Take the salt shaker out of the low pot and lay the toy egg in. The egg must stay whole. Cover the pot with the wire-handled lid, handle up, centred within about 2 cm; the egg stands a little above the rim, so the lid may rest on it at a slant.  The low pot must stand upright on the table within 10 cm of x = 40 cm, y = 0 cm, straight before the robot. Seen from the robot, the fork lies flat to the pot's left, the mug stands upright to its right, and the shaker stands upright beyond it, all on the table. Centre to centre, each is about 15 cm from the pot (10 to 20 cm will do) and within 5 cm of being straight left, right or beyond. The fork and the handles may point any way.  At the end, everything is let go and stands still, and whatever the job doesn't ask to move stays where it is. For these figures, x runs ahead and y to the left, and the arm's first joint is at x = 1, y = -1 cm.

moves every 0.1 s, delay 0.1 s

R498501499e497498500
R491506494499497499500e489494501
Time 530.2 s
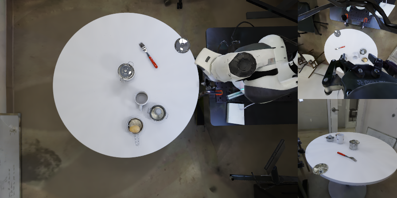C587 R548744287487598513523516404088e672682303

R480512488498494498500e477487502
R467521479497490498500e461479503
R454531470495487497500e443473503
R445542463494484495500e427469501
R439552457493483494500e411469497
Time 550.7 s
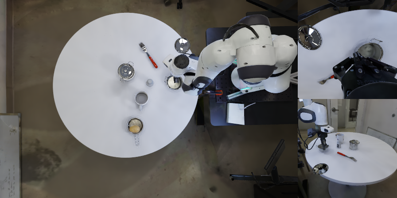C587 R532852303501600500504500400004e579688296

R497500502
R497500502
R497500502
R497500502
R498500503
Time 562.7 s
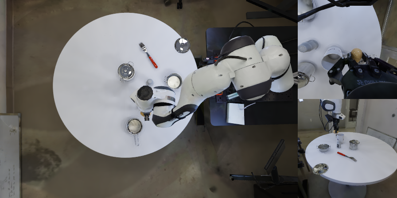C587 R493833247501598478505478403044e576693282

R544489543506500501490
R544489543506500501490
R544489542506500501490
R544488542506500501490
R543488541505501501490
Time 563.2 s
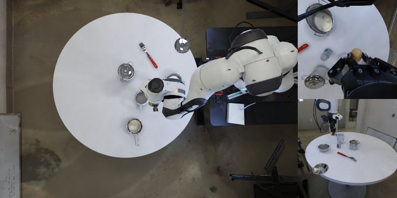C587 R504834261501599486506486401044e582687285

R543488540505501501490
R543488540505501501490
R542489539505500501490
R542489539505500501490
R542491538505501501490
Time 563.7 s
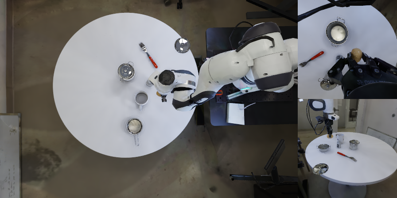C587 R515834276501600493506493400044e588682289

R541493536505501501490
R533492525503502501490
R530494521502502501490
R527496518502502501490
R525497518502502501490
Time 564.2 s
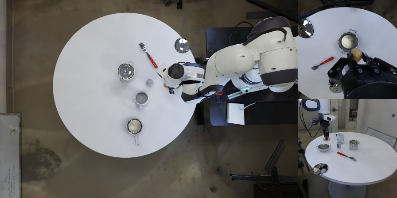C587 R524835287500600498507498400044e592680291

R522497514502502501490
R518499510501503501490
R515500507500503501490
R513501505
R511502505
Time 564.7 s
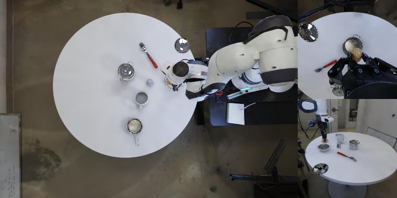C587 R529837291500600500508500400044e592679292

R510504506
R509506506500503501490
R509507507
R508506506
R507503504
